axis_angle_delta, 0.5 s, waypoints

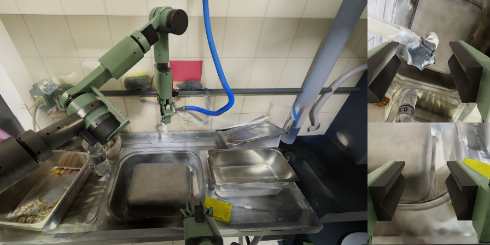R 432 -53 205, 82 5 -58, 6 -100 0, 36. L 663 64 446, 0 -1 -100, -94 -35 0, 44. Base. Camera 99 0 836, 80 -1 -60, 0 -100 2

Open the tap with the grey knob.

right position: 0.0 0.0 0.0; rotation: -0.78 0.52 0.34 0.1; gripper: 3.8
left position: 0.0 0.1 -0.8; rotation: 0.32 -0.09 0.94 0.4; gripper: 3.1
